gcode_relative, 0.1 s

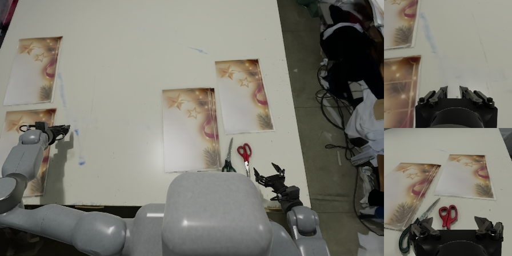R 290 -328 146, 77 23 -59, 27 -96 -3, 89. L 518 669 49, 61 4 -79, 2 -100 -4, 27. Camera 32 -2 1233, 38 0 -93, 1 -100 0

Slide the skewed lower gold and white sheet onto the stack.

T2 G91 G1 X-33.8 Y19.2 Z-2.5 A-0.6 B2.0 C0.9 S28.2
